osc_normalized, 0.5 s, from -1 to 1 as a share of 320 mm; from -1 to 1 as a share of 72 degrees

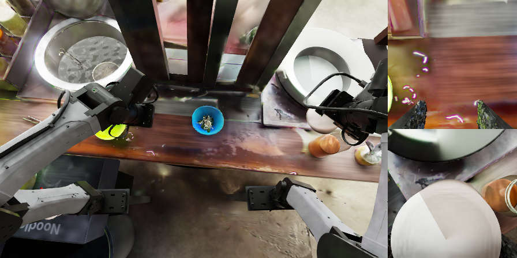R 211 -399 245, 37 -23 -90, -65 -76 -7, 74. L 257 138 142, 31 -9 -95, -17 -98 4, 45. Camera 7 -2 730, 33 -3 -94, -2 -100 2

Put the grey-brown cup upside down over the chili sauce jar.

[0.000, 0.001, 0.002, 0.005, -0.001, 0.004, 0.29, 0.017, 0.103, -0.088, 0.253, 0.113, -0.039, 0.01]
